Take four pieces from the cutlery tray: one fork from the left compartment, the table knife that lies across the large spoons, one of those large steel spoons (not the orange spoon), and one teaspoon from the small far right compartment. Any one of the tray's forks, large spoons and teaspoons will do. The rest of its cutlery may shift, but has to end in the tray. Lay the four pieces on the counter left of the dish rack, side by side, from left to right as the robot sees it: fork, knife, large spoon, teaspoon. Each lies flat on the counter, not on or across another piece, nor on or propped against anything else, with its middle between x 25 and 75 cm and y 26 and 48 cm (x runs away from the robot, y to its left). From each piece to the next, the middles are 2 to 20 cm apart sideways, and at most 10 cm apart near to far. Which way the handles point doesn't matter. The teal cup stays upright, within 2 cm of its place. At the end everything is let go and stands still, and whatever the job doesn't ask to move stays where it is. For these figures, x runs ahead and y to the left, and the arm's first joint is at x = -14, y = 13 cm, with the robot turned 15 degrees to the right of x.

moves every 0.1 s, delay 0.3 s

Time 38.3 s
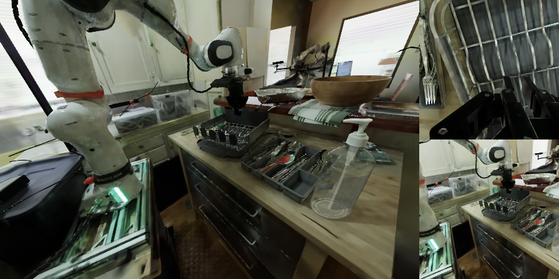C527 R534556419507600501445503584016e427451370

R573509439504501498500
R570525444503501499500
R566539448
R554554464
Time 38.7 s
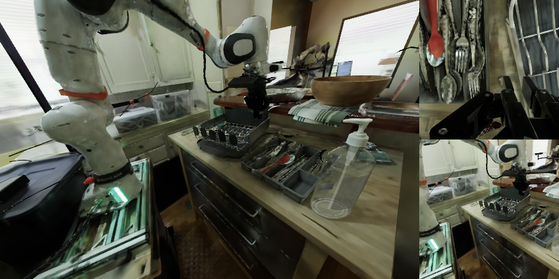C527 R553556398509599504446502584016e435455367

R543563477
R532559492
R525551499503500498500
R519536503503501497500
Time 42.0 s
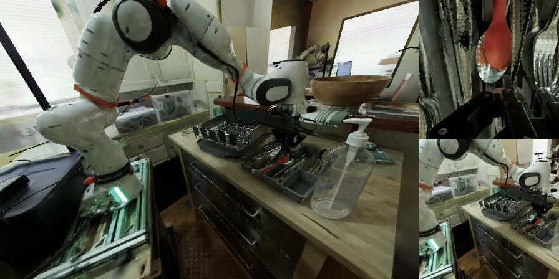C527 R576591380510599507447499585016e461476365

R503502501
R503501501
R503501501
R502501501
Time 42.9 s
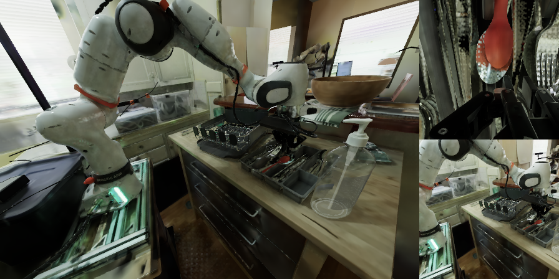C527 R577592380510599507447499585016e462477365

R500500500499500500484
R499500500499500500486
R499500499499500500490
R499500499499500500490
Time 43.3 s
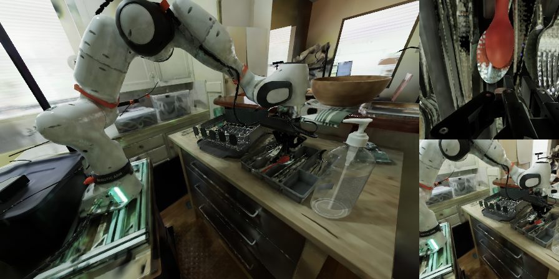C527 R577592380510599507447499585012e462478365

R499500499499500500490
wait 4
R499498499
R499495499
R498488499
R498481499
R497472500
R495464499
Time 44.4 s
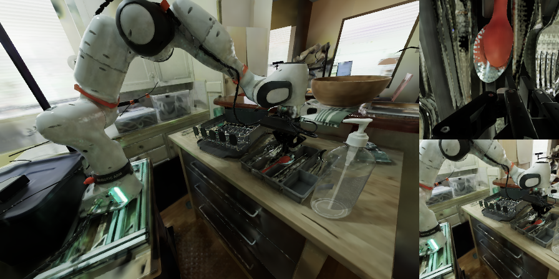C527 R577592380510599507447499585010e462477365

R492463499
R491465498
R490472498
R490478498
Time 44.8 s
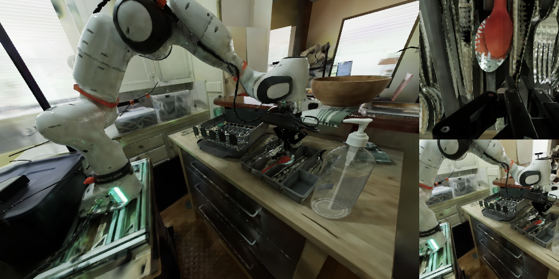C527 R579587381512599507447500585010e461476365

R490484498
R491488498
R491490498
R491492497
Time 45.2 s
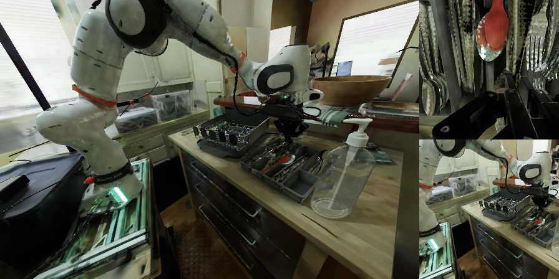C527 R578580381512599507446500584010e459473365

R491492497
R491492497
R491492498
R493493498
R495495499
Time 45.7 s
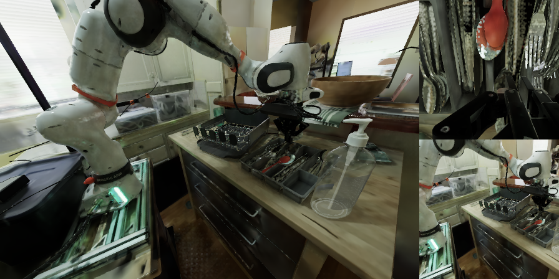C527 R578579381512599507446500584010e458472365

R496498499
R497501499
R498503500
R499502500
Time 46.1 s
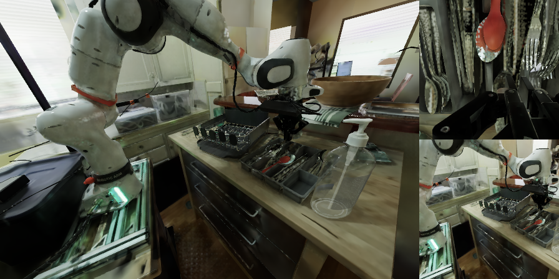C527 R577576381510599506447500585010e457471365

hold
hold
hold
hold
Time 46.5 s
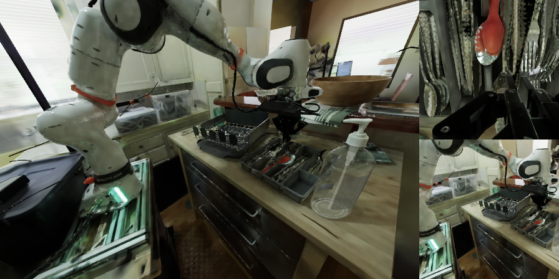C527 R576577380509599506447500585010e457471365

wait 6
R499491502
R495482504
R487464510
R478450516500499500490
R461443530
R448441541500498502490
R435456553500498503490
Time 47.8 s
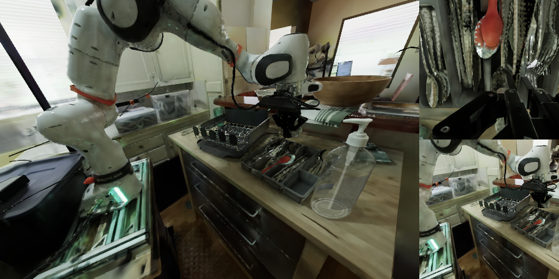C527 R576571382512599506447501585010e454468365

R428470560500498503490
R425487563499498503490
R425496563499498503490
R428500563
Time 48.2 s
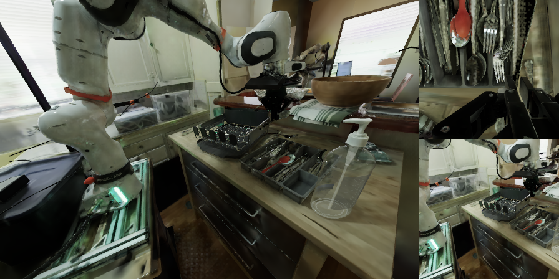C527 R565555395512599507445501584010e443459367

R432500563500498501490
R434499563
R436498563
R437498563500499499490
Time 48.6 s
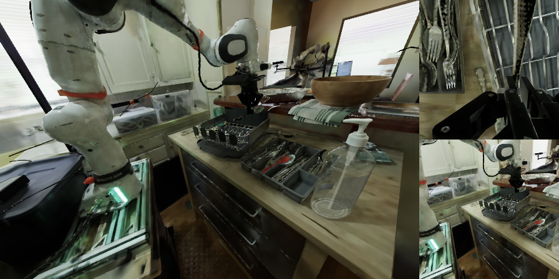C527 R543553417509599506443500582010e431453370

R438497563
R439497564500498499490
R440497564
R441497565
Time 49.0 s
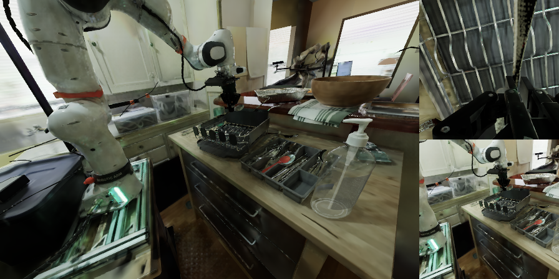C527 R523554437508599506442499581010e422450372

R442497565500499499490
R443498566
R443499567500498500490
R447513566
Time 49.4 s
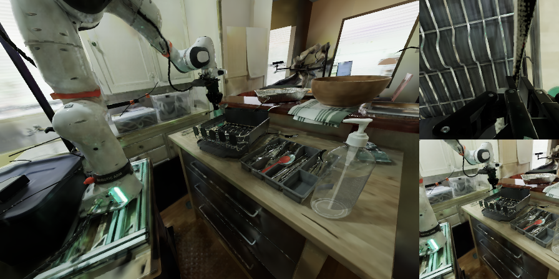C527 R503554458508599506440500580010e417448374

R451527566
R466552555
R479572545
R494581530
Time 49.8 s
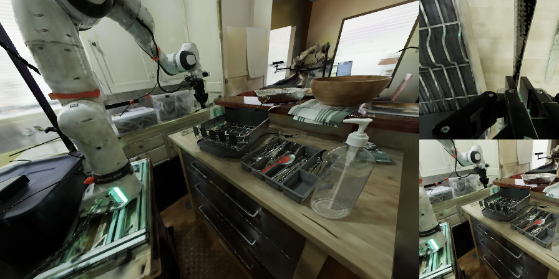C527 R483555476510599506438501579010e414449378

R503582519
R507571513
R508560510
R507545509
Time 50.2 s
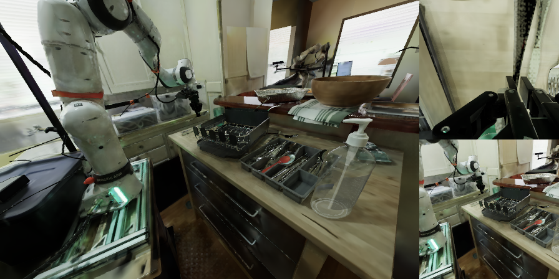C527 R473573486510599506438502578010e421454387

R506535509
R506525509
R506518508
R507513508
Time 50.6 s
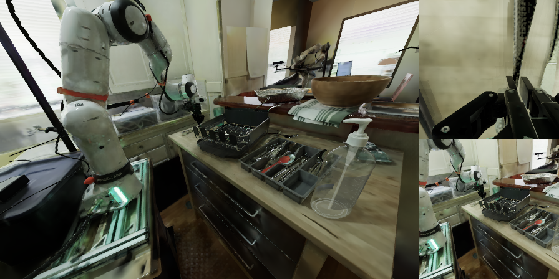C527 R473593487508599506438501578010e428460394

R507510508
R507508508
R507506508
R507505508501501500514
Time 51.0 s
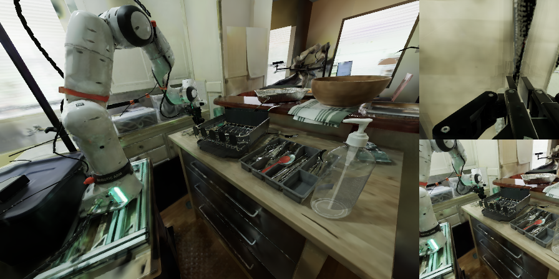C527 R473597487508599506438501578010e430462396

R507504508501501500512
R507504508501501500512
R507504507
R505503505
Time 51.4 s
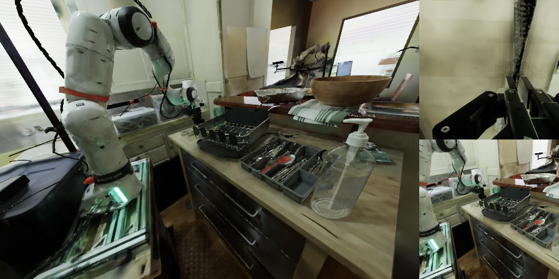C527 R473597487508599506438500578014e431463397

R503502504
R501501502
hold
hold
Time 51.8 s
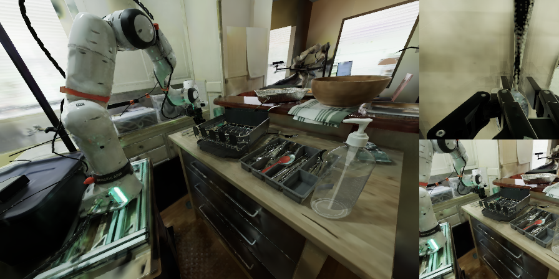C527 R475598489508599507438500579022e432464398

R499499498
R499499498
R499499498
R499499498
R499499498
R499499498
R499499498
R499499498
R499499498
R499499498
R499499498
R499499498
R499499498
R499499498
R500499498
R500498498
R500498498
R500499498
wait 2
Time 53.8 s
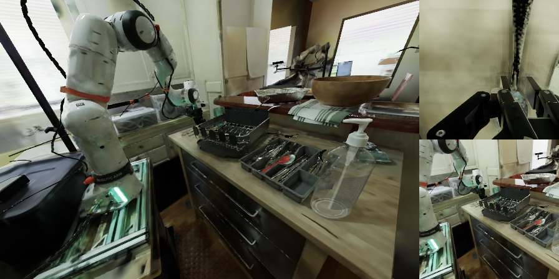C527 R475599490508599507438500579022e432464398

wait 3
R500490500
R499481500499501499500
R498461499499501498500
R495444498498502497500
R493426496498503497500
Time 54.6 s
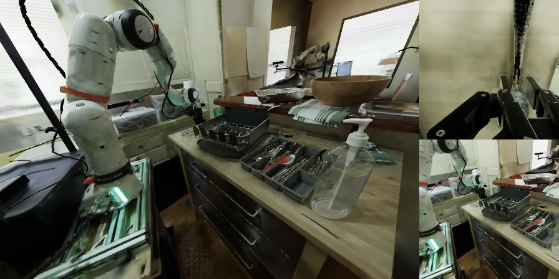C527 R475598489509599506438500579022e431463397

R492414493498503496500
R503415482499503497500
R514420471499503497500
R532443457499503498500
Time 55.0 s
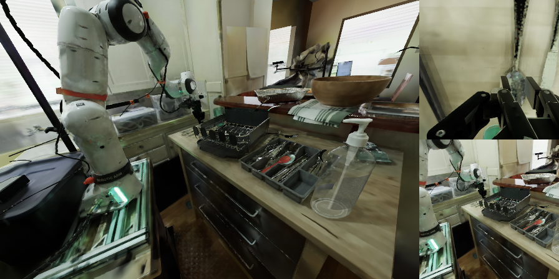C527 R476583488513599503440505580022e425458392

R546464446499502498500
R555486440499501498500
R558499438499501499500
R559504440499500498500
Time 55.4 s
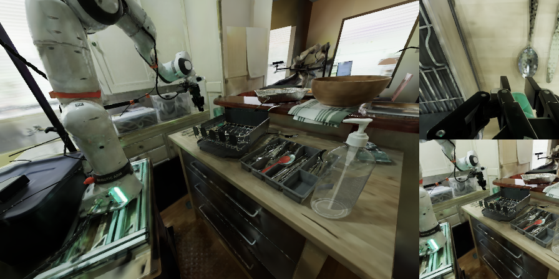C527 R482559479520598500445511583022e416450382

R561504444500500497500
R563502446500499495488
R564501446500499494488
R565501446500499494490
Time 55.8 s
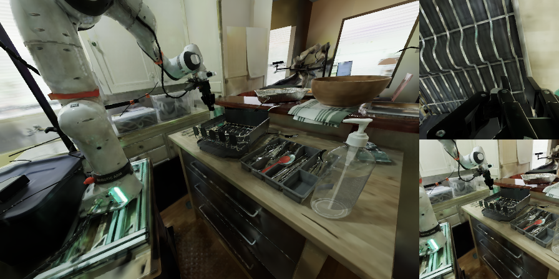C527 R501556458522597495449516585022e415448375

R565501446500498494500
R567502447500498494500
R568504447499498494500
R571506448499499495500
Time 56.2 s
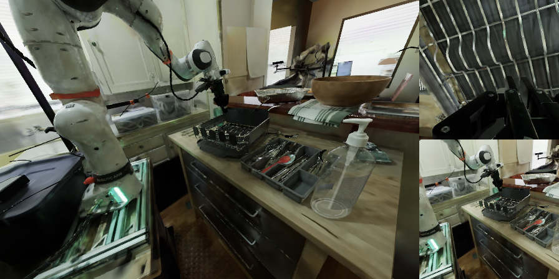C527 R520556438527596493453520586010e417448372

R574506450499499495500
R577506451498498494500
R579506451498498494500
R580507451498498494500
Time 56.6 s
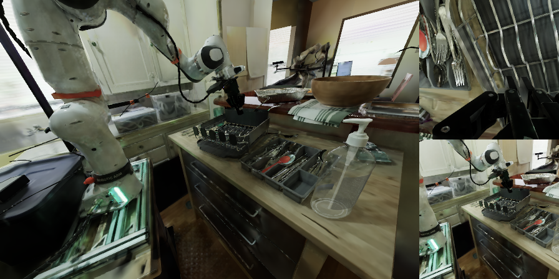C527 R537555418532594490457524587010e421449369

R581507450498499494500
R583508449498499494500
R584508449498499494500
R584511449498498494500
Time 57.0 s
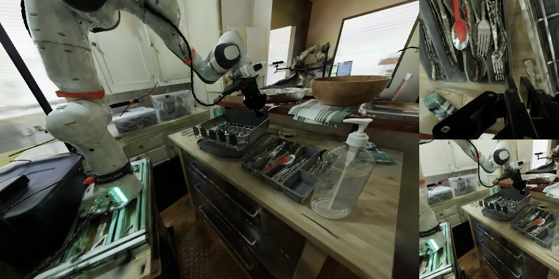C527 R556555399536592487461528588010e430452368

R584515449498498494500
R581531454499498495500
R579545458500497497500
R567559472501497498500
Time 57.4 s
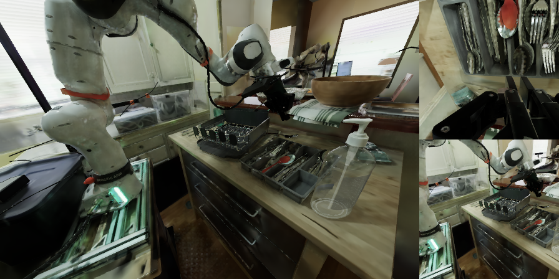C527 R576554380540590483466533588010e441458367

R558566482502496499500
R545562494502496499500
R535555501502496498500
R528541505502496498500
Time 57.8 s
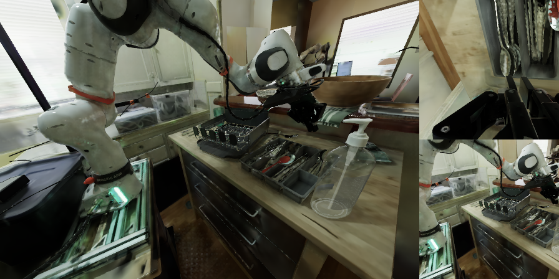C527 R592564365542589480467535588010e454468365

R522530506502497498500
R518520505502497498500
R515515504502497498500
R513512504502497498500
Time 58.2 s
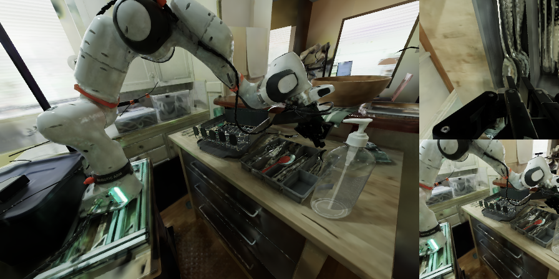C527 R599578363542589480466535587010e463478365

R512511504502497499500
R511510504502498499500
R511510504502498499500
R510511504502498499500
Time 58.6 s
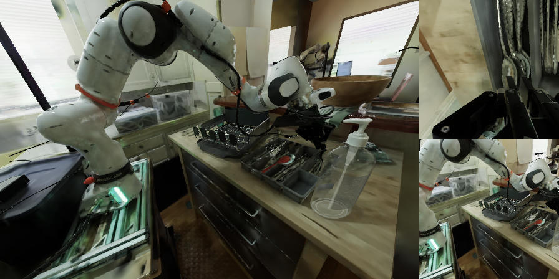C527 R600580363542588480466536587010e464480365

R510511504502498499500
R509511504502497499500
R507508503
R505504501
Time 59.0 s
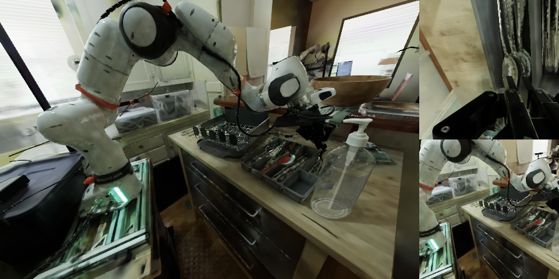C527 R601580363543588481466535587010e465481365

R502500501
R500497502
R498497502
R497498502
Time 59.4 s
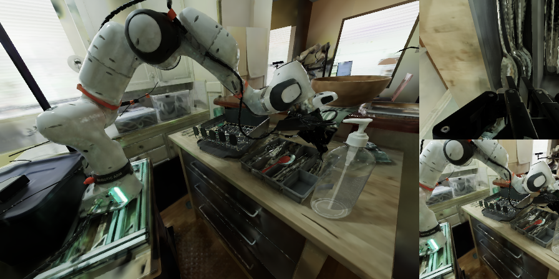C527 R603583363544588482465535587010e466483365

R497499501
R497499500
R497499499
R497499499
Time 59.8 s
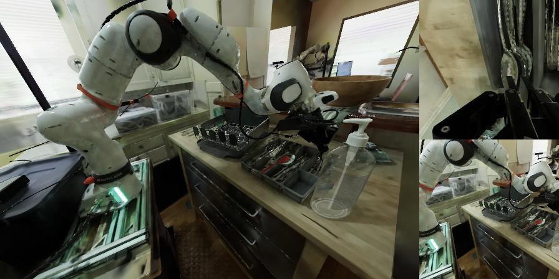C527 R604583364544588483465534587010e467484365

R497499499
R497499500
R497499500
R497499500
R497499500
R496500500
R497500500
R497500500
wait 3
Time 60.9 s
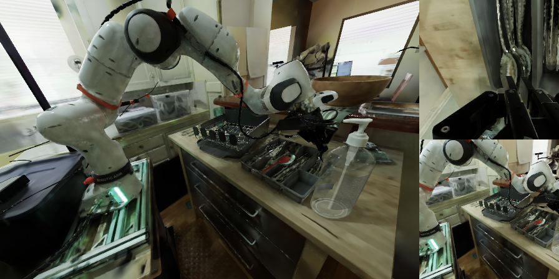C527 R603583364544588483465534587010e466483364

hold
hold
R503501498
R504503496
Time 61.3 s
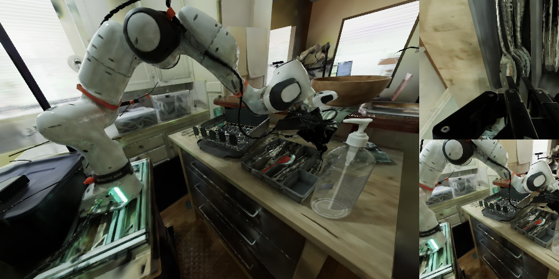C527 R603582364544588483465534587010e466483364

R505505496
R506506496
R507507497
R507508497
R507509498
R507509499
R507508500
R507508501
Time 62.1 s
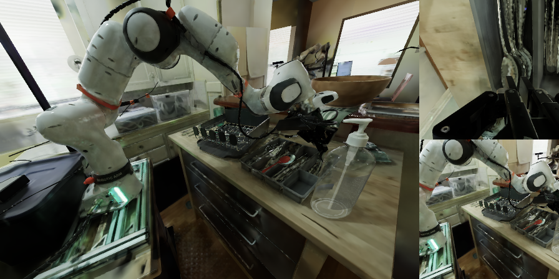C527 R603583363544588483465534587010e466483364

R507507502
R507507502
R508508502
R508508501
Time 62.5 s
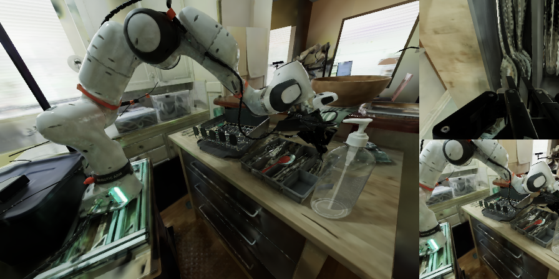C527 R602584363543589483464534587010e466483364

R509509500
R510509500
R511509500
R512509499
R513508499
R513507499
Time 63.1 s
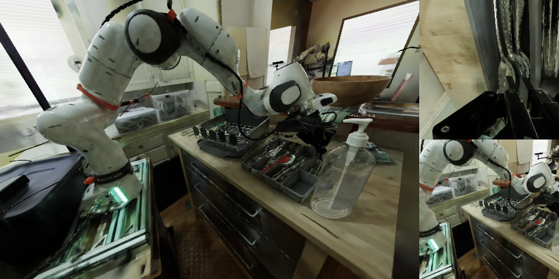C527 R602585363543589483464534587010e466483364

R513506499
R513505499
R513505499
R512505499
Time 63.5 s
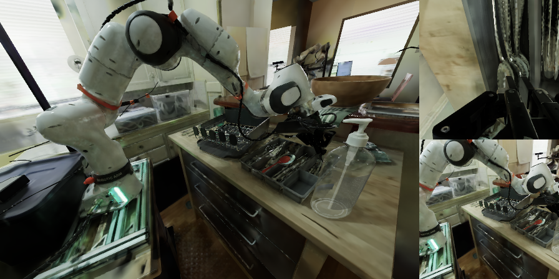C527 R602586363542589483464534587010e467484364

R511505499
R509504499
R506501500
R503499500
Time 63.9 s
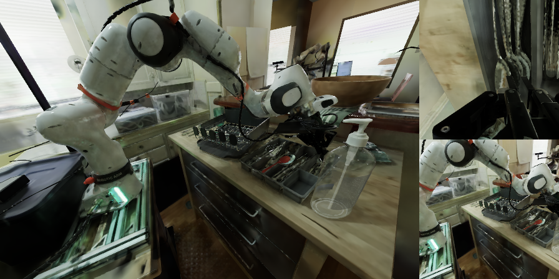C527 R603586363543589483464534587010e468485364

R501498500
R499498500
R498499500
R498499500
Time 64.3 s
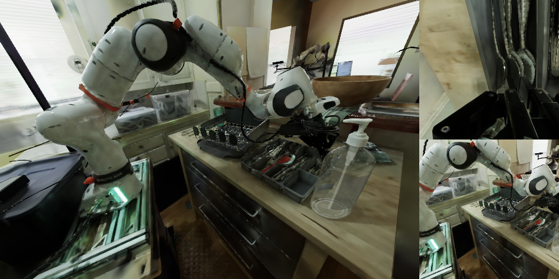C527 R605587363544588483464534587010e469488364

R498499500
R497500500
R497500500
R497500500
R497500500
R497500500
R497500500
R498499500
R498499500
R498498500
R498498500
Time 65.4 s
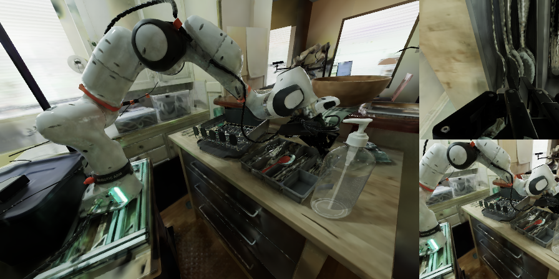C527 R606588363544588483465534587010e469488364

R498498500
R499498500
hold
hold
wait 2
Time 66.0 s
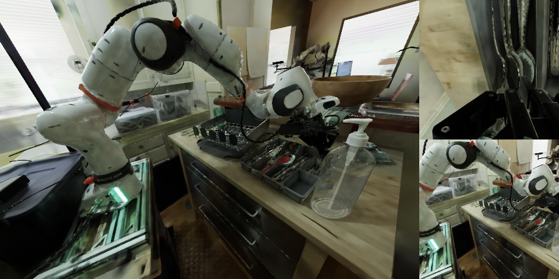C527 R605587363544588483465534587010e469487364

R500501500
R501502500
R501502500
R502503499
R502503499
R502504499
R503504500
R503504500
R503503500
R503503500
R503503500
R503503500
R503503500
R503502500
R504501500
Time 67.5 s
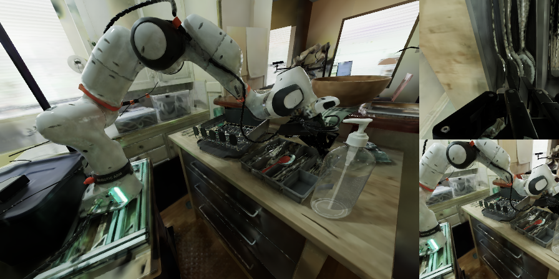C527 R605587363544588483465534587010e469487364

R504499500
R504499500
R502499500
hold
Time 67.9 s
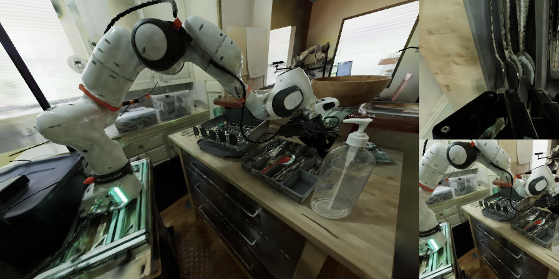C527 R605588363543588483465534587010e469487364

hold
hold
R500500500500500500490
R500500500500500500490
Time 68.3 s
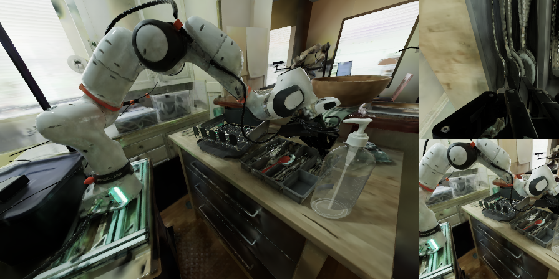C527 R606588363544588483465534587010e469488364

R500500500500500500492
hold
hold
hold
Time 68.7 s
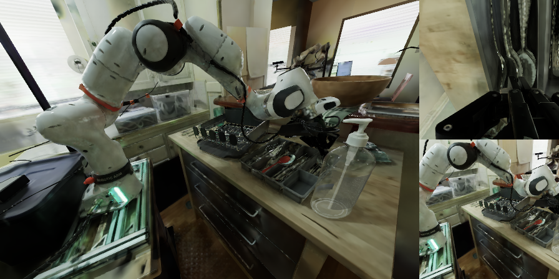C527 R606588363544588483465534587003e469488364

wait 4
R499498501
R499495501
R498488503
R497481504
R494473506
R491467507
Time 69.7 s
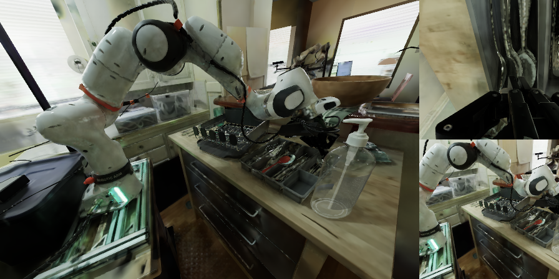C527 R606588363544588483465534587003e469488364

R488466507
R486468506500501503497
R484475505500501503497
R484481504500500503497
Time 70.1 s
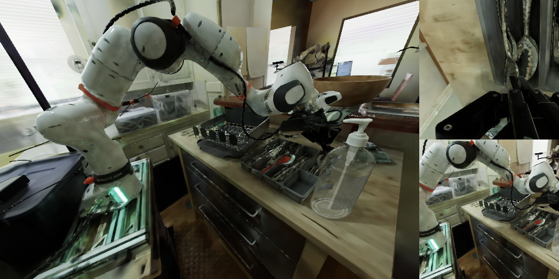C527 R608582364546587483465535587003e468486364

R484488503500500504497
R484492502500500504497
R485494501500500504497
R485495502500500503497
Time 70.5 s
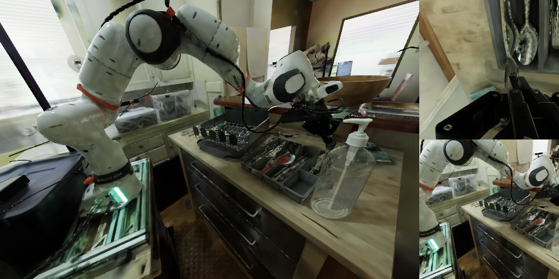C527 R607575366546587483466535587003e466483365

R486496502500500503497
R486496502500500503497
R486496501500500503497
R486496501500500503497
